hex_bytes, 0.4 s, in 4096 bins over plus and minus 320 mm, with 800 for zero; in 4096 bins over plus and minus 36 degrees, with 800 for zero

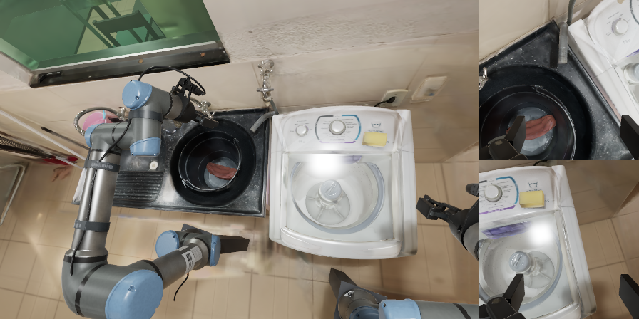R 318 682 83, 14 87 48, 95 2 -31, 87. L -326 712 423, 25 94 23, 79 -6 -62, 88. Camera 1120, -26 91 32, 96 28 0

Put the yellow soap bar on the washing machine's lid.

800800800800800800010979B2D9E17556A2A6E000
